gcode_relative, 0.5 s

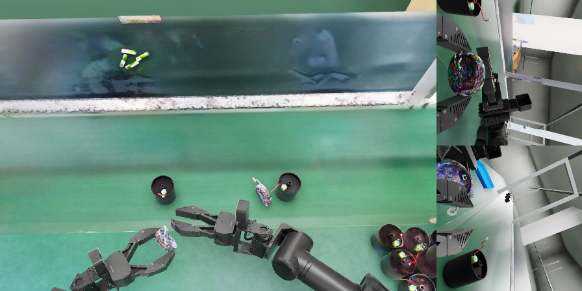R 410 137 136, 27 96 -8, 87 -28 -40, 38. L 344 164 131, 52 -85 -8, -83 -53 17, 75. Camera 59 23 1210, 48 -1 -88, -3 -100 0

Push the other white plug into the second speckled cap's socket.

T1 G91 G1 X24.9 Y0.4 Z-4.2 A-7.6 B-16.3 C0.1 S20.2
T2 G91 G1 X3.8 Y3.5 Z-2.0 A1.8 B0.7 C0.4 S60.4
